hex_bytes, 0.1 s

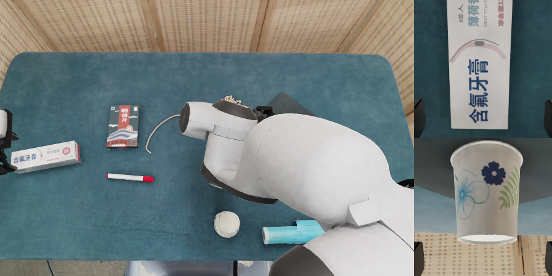R 223 753 299, 83 54 10, -12 0 99, 85. L -539 751 240, 0 100 -1, 20 -1 -98, 85. Camera 857, 0 93 36, 100 0 0

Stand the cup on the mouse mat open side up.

8037FF8A48057767F7000800800800800800800010
